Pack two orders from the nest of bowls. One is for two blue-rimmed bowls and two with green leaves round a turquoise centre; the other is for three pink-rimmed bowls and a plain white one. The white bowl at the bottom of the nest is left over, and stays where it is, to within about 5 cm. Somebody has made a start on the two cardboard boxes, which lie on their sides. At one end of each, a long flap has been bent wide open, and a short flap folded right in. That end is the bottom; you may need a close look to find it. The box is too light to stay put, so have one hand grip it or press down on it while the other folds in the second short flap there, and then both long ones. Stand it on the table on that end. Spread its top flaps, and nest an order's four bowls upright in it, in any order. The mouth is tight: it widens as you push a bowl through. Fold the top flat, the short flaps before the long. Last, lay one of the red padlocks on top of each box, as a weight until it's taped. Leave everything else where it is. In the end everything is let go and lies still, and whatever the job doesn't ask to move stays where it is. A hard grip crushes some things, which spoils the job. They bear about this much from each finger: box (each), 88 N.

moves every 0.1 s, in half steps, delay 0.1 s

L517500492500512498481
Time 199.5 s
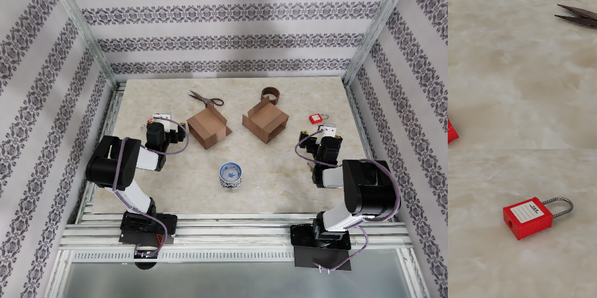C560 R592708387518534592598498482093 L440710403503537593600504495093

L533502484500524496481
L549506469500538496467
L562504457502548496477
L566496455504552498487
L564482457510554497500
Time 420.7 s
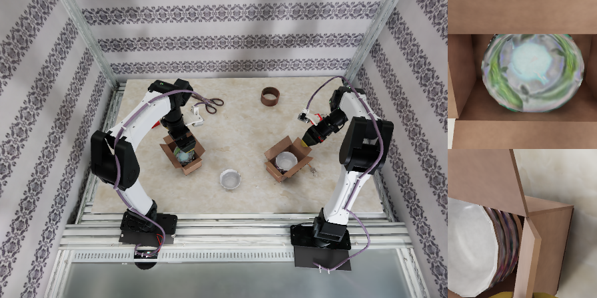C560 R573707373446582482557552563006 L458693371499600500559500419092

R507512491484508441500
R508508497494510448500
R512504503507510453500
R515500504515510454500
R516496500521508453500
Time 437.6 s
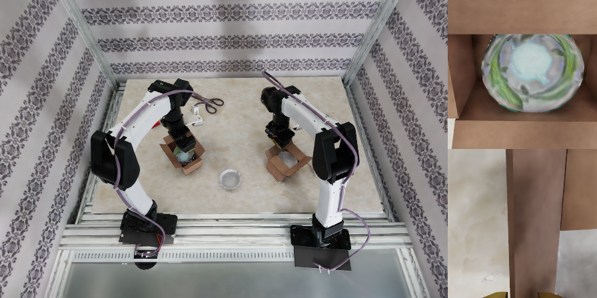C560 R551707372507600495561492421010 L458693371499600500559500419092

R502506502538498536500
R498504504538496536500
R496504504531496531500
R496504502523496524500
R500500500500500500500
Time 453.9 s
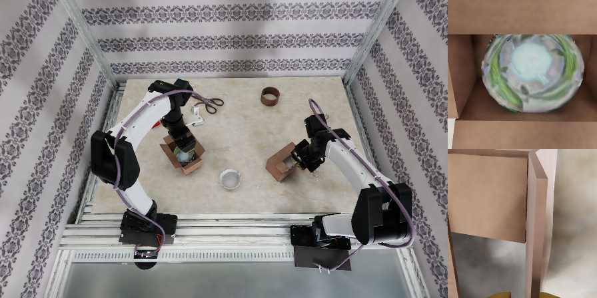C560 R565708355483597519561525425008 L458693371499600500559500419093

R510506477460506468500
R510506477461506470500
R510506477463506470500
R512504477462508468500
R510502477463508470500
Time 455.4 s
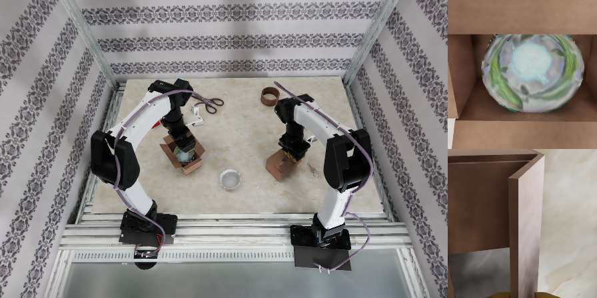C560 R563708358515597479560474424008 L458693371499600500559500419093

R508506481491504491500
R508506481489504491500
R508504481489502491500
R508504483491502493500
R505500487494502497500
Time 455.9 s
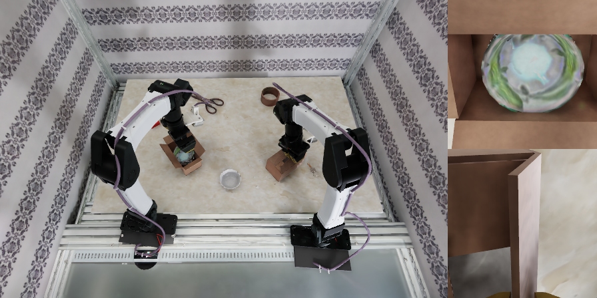C560 R564708357518596477558471424008 L458693371499600500559500419093

R505498491
R505498491
R503498494
R504500496
hold
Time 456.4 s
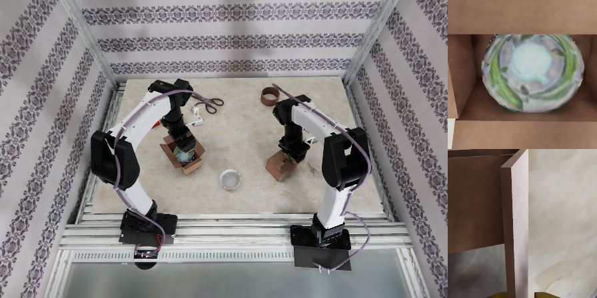C560 R564708356519595475558469425008 L458693371499600500559500419093

hold
hold
R496498504500498500514
R493494509500498500514
R489486513506500501513
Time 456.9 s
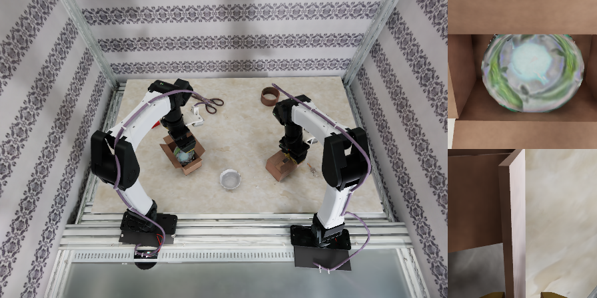C560 R564708355519595474558468425017 L458693371499600500559500419093

R486480520513500505506
R474494535513500505516
R459506553513500507514
R451518566522500518507
R451532566531500529500
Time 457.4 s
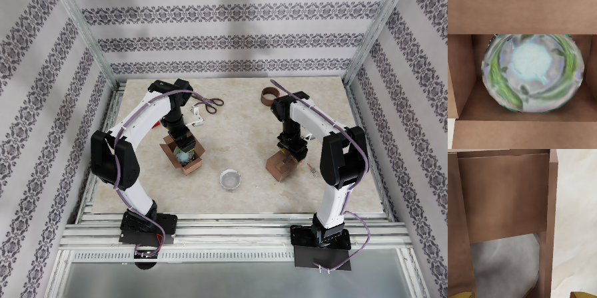C560 R561707360518596478558471424039 L458693371499600500559500419093

R458528555542500538500
R461522548551498545500
R464518542551498547500
R468518538547496545500
R471522531534494535500
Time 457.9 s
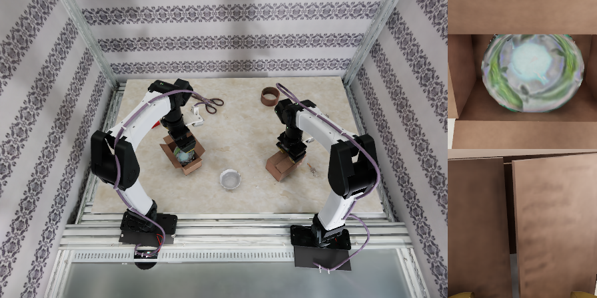C560 R560710362506600496559493419039 L458693371499600500559500419093

R476524525523492524500
R481526510508492515500
R487528493497492510500
R490484485488494505513
R494440481480494500513
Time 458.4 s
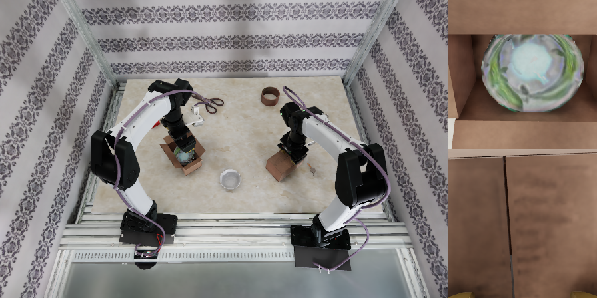C560 R560710362500600503559503419042 L458693371499600500559500419093

R495410488486494500507
R491390509498494502500
R492426505503494506500
R496464496500494504500
R497492494498494504500
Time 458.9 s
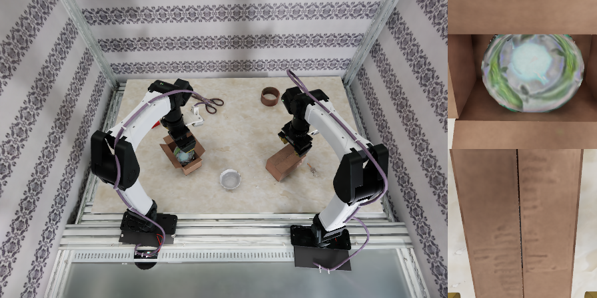C560 R560696362501600499559498419051 L458693371499600500559500419093

R494494501500494504500
R493494507505494506500
R491494509505494506500
R491494511505494506500
R491496511505496506500
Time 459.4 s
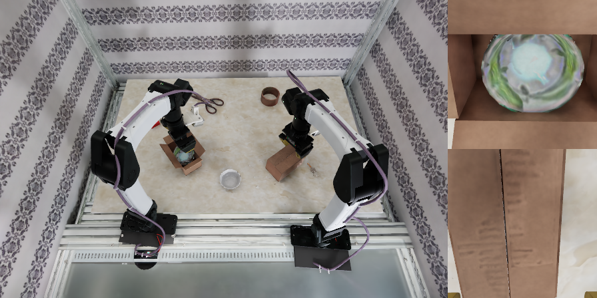C560 R560695360502600496560496420051 L458693371499600500559500419093

R491496509505498506500
R491496509505500506500
R493496511506500503500
R493496511506500503500
R495496509
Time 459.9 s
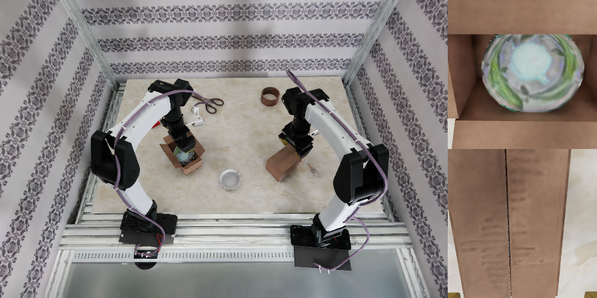C560 R560695361501600497561497421051 L458693371499600500559500419093

R499496506
R500496504
R500498502
hold
hold
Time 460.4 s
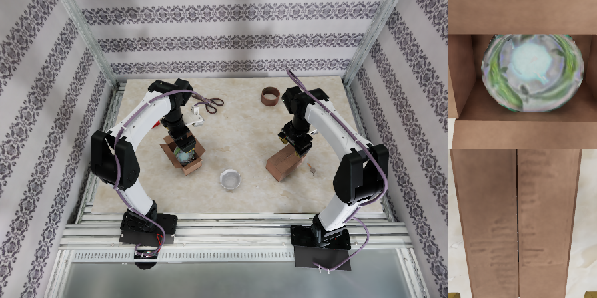C560 R559695362500600498561499421051 L458693371499600500559500419093

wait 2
L488506515498506484495
L475510531497510468495
L464514544497514454491
L469518550496520446493
L481522548498528440491
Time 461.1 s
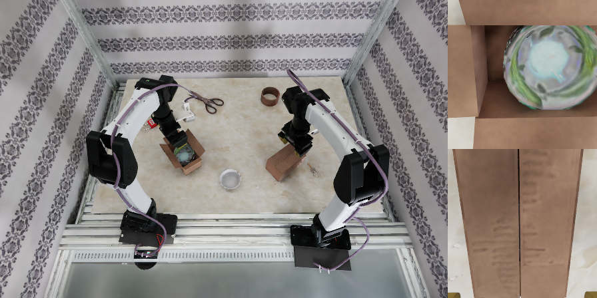C560 R559695362500600499561499421051 L451694375511599498559492420084

L487522550499532438494
L486510554503530435491
L488500554506528439494
L498494534505524451500
L509504511497518468500
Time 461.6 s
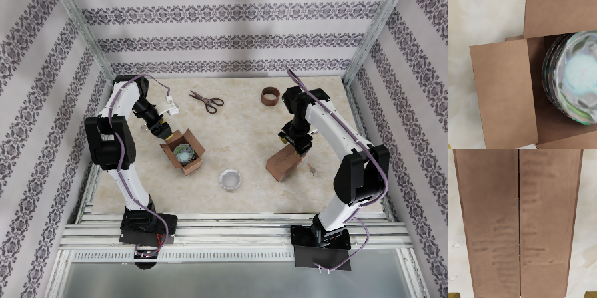C560 R559695362500600499561499421051 L442699385541591493545473415071

L517510494492514481500
L515514494489508487500
L513516495489506491500
L512516495489504491500
L512514495489504493500
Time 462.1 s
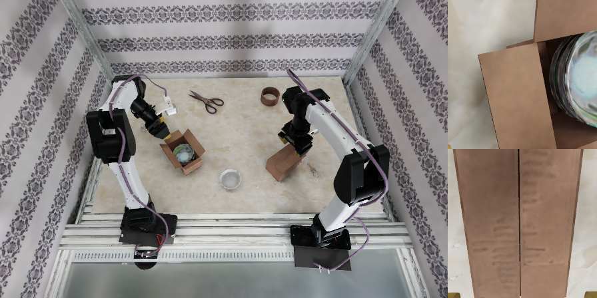C560 R559695362500600499561499421051 L442703386547588488538468414071

L512514497489504493500
L510516497489502495500
L510512497489502495500
L510506495491502495500
L510502495493502495500
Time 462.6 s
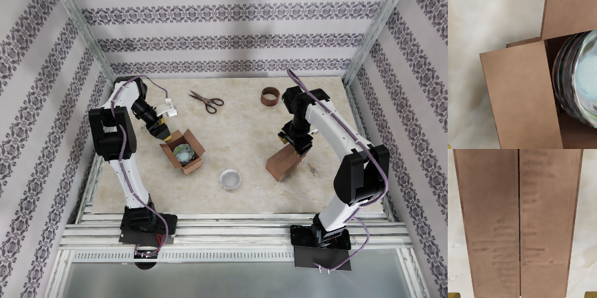C560 R559695362500600499561499421051 L442706387547587485538465415071

L510500495493502495500
L510500495493502495500
L510498495493502495500
L509498493494502497500
L509498493496502496500
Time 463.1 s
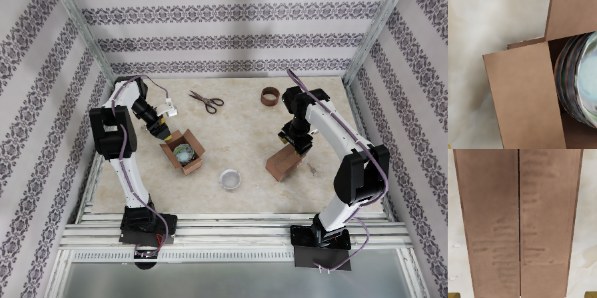C560 R559695362500600499561499421051 L442706387547587484538463415071

L508496495
L504498498
hold
hold
hold
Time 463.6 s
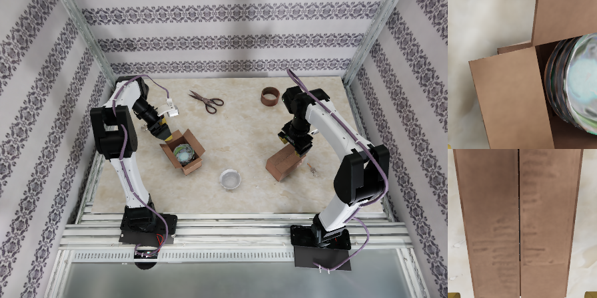C560 R559695362500600499561499421051 L443706386548586482537461415071

hold
L500522500494500501500
L500538500488500501500
L500548500484500502500
L502540502486500503500
L500520504494500503500
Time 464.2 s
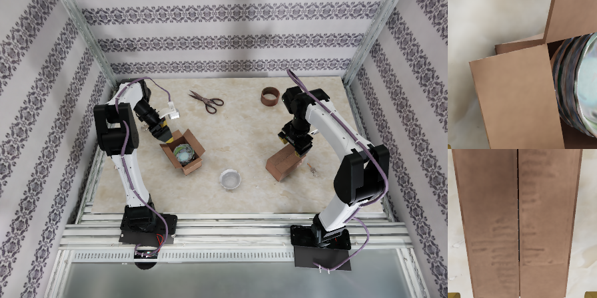C560 R559695362500600499561499421051 L444712385549584476536455418071

L500504504
L500498500
L502498496
L505496491498498502500
L508496485496498502500
L510496481494498501500
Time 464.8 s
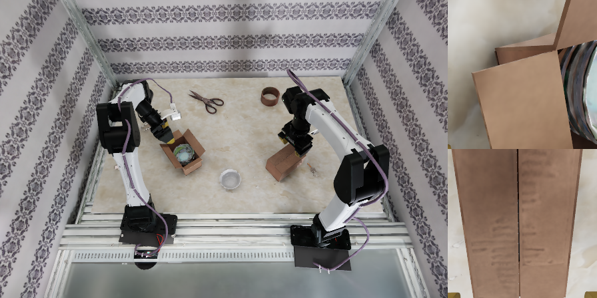C560 R559695362500600499561499421051 L445713385549583474535454419071

L512496477492498501500
L513494472492498501500
L513494470490498501500
L511492473490496501500
L506490479494496501500
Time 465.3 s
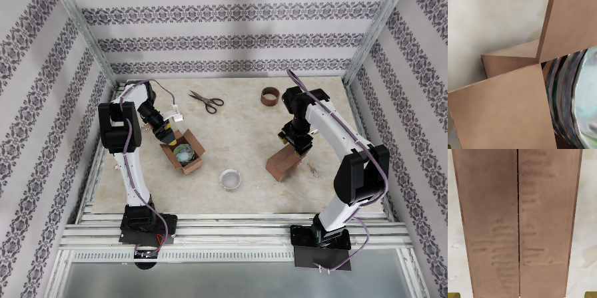C560 R559695362500600499561499421051 L447714384549582471533452419071

L504490481494494503500
L502490482494496503500
L502490484496496502500
L500490484496496502500
L500488486
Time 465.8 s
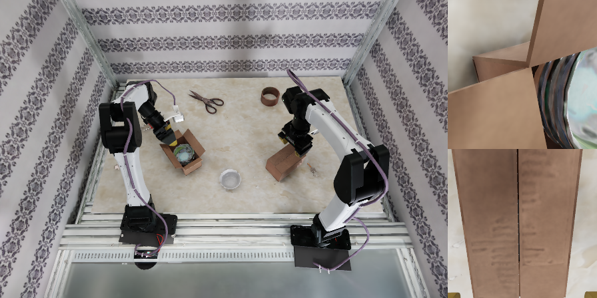C560 R559695362500600499561499421051 L447714382549582469534450421071

L499486492
L500488498
L500492500
hold
hold
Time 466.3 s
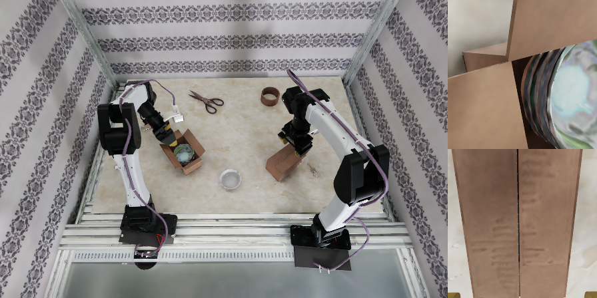C560 R559695362500600499561499421051 L447712381549582470536450421071

hold
hold
L500498500504500500489
L500492502508500497489
L500484502510500497484
L501480508510500497490
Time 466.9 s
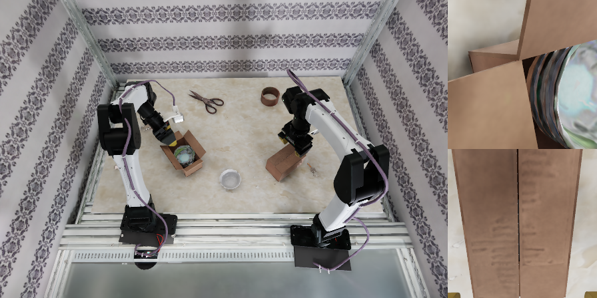C560 R559695362500600499561499421051 L447712381549582470536450421058

L499482512512500497481
L498486514510500495485
L498490514510500495492
L497492512508502495500
L499492512508502495500
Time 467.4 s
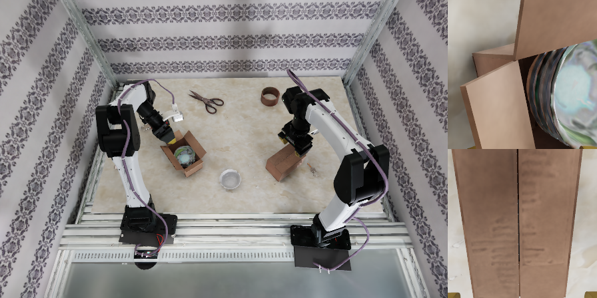C560 R559695362500600499561499421051 L448710381549583473536452420036

L499492512508502497500
L499492512508502497500
L499492512508502497500
L499492512508502497500
L499492512508500497500
L499494510
L497496506
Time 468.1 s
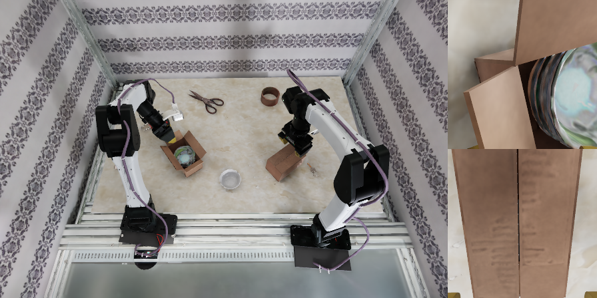C560 R559695362500600499561499421051 L448709382550582474534453418036

L497498506
L496500504
L496502504
L498502504
L498502504
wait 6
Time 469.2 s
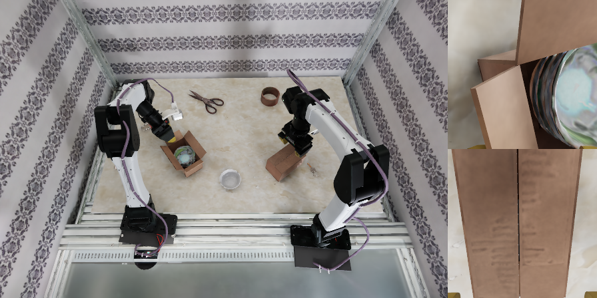C560 R559695362500600499561499421051 L448709382551583475534454418036

hold
hold
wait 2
L498506498494498515494
L494510497489496527494
L496514496484492538490
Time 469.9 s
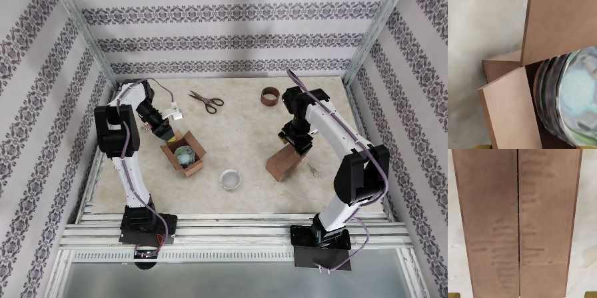C560 R559695362500600499561499421051 L447708383549584476536455418032

L499518492480490542493
L503518488482490540488
L499518486486490536492
L496518484488492536489
L495514487490494535493
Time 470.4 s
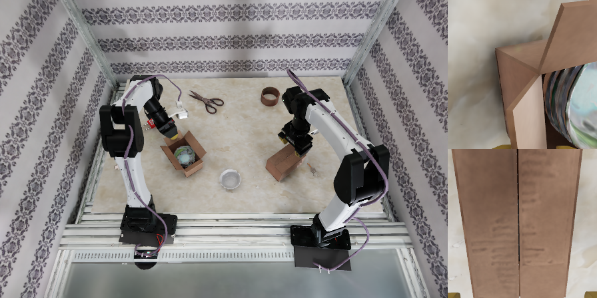C560 R559695362500600499561499421051 L448709384535590475547460421015

L495512492498496536500
L494508501504496536500
L492504505516496535500
L493502509528496533500
L492500503532496535500
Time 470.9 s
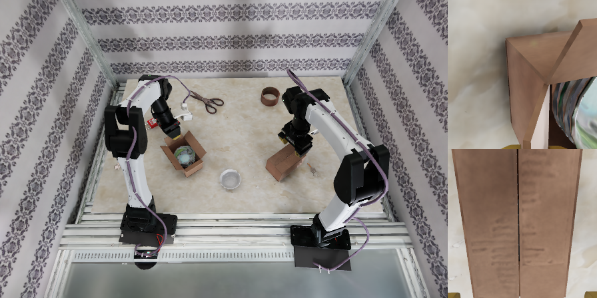C560 R559695362500600499561499421051 L449709384520595478554470421009

L494502501534496535500
L492508503532494535500
L490512503534494535500
L488512505534494535500
L488510505534494535500
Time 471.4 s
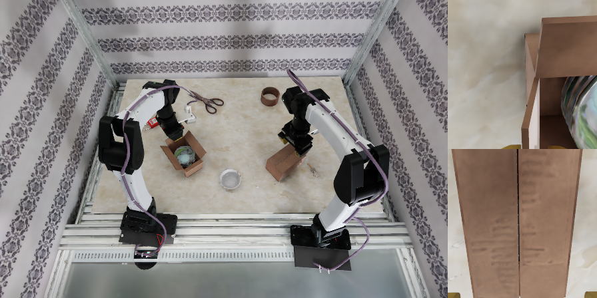C560 R559695362500600499561499421051 L450707382505600497557495418009

L491508507534492533500
L491506507531492531500
L489506509531492527500
L489506509529492527500
L488508505525494524500
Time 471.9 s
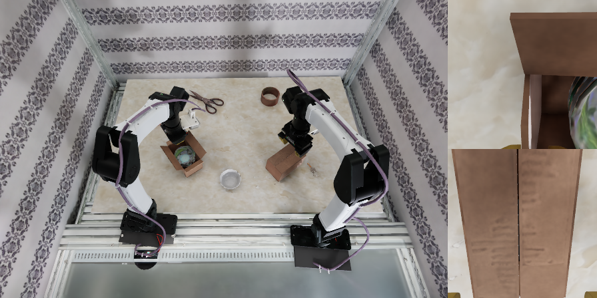C560 R559695362500600499561499421051 L451707380491599513556516419009

L492508501520494520500
L494508501518494516500
L492506503513494513500
L492506505511494511500
L490508505509496511500
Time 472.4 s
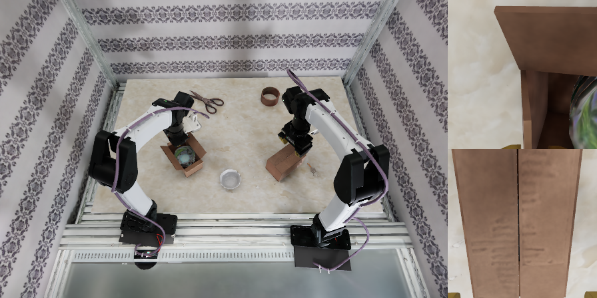C560 R559695362500600499561499421051 L451707379485597521556525421009

L490508505507496509500
L492508505507496509500
L492506505507496509500
L494506505505498508500
L494502505505498506500
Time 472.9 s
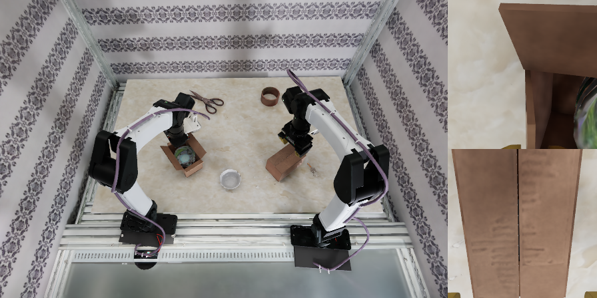C560 R559695362500600499561499421051 L451708380483596522556528422009

L496502504
hold
hold
hold
hold
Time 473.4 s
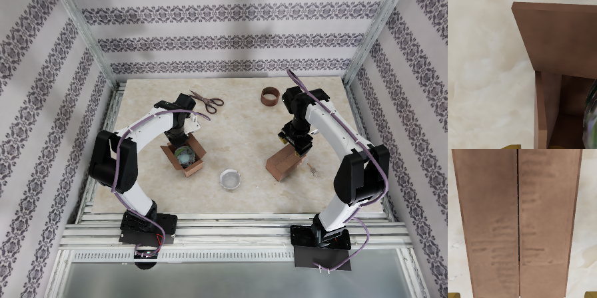C560 R559695362500600499561499421051 L450708380480595524556531423009

L503498490498500500513
L506496481496500500513
L508488481496500500512
L508480481498500500505
L512488479500500500500
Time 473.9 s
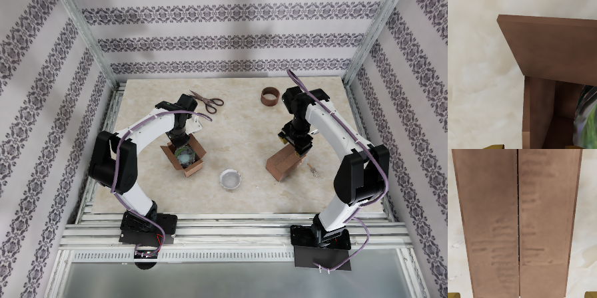C560 R559695362500600499561499421051 L452708380481595525556531423025

L518498478502500500500
L517520474
L515540474
L508544479
L505538489
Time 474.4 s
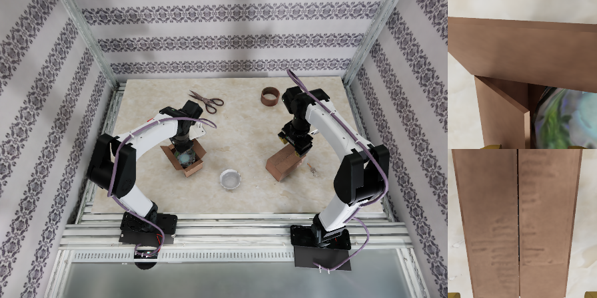C560 R559695362500600499561499421051 L455710375481595525555532422026

L502528496500496498500
L500524498
L495526488490498501500
L489530477485498506500
L491486469485498508509
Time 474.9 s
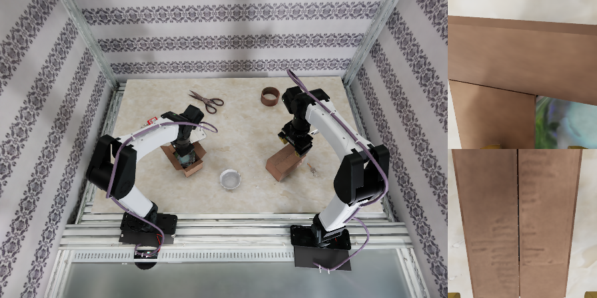C560 R559695362500600499561499421051 L455712374481594527555533424026

L492442461483498510509
L512430446491498509516
L534430440501500508512
L524458445501498508506
L518468440499494510512
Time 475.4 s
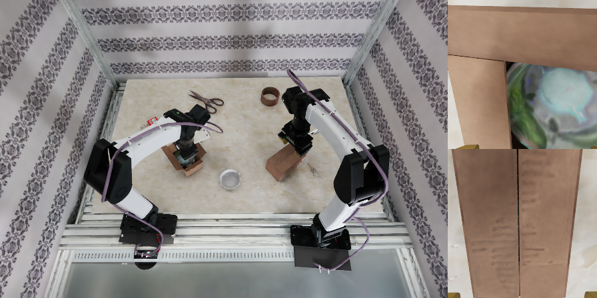C560 R559695362500600499561499421051 L461704367480594527553533422046

L518468442499490510512
L517468450501492508507
L528462447505494506512
L531458448509492505512
L524462457509492505506
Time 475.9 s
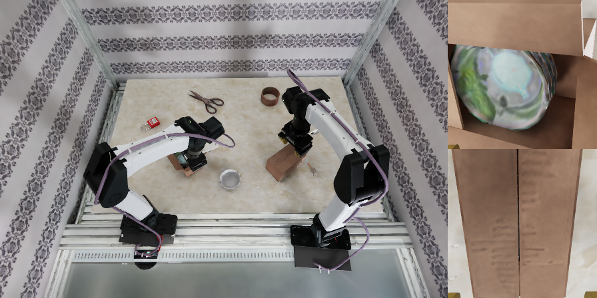C560 R559695362500600499561499421051 L468701357478593529552536422066

L522478480514492502500
L515496504521488504500
L505528512516490502500
L503562512510494503500
L497586510502496504500
